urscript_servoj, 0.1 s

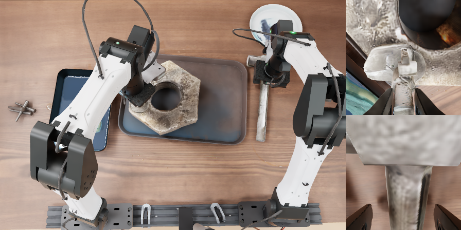R joints -3 127 93 -56 1 6, 412 -274 20, -2 0 -100, -16 -99 0, 56. L joints -21 105 87 -72 -1 20, 322 134 137, 0 0 -100, -65 -76 0, 21. Camera 28 40 913, 30 -1 -95, -2 -100 1
servoj([-0.0587, 2.2226, 1.6170, -0.9818, 0.0108, 0.0968]) # right
rq_move(103) # right
servoj([-0.3586, 1.8384, 1.5199, -1.2548, -0.0088, 0.3519]) # left
rq_move(199) # left

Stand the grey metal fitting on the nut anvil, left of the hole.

rq_move(105) # right
servoj([-0.3567, 1.8501, 1.5032, -1.2509, -0.0085, 0.3623]) # left
rq_move(152) # left
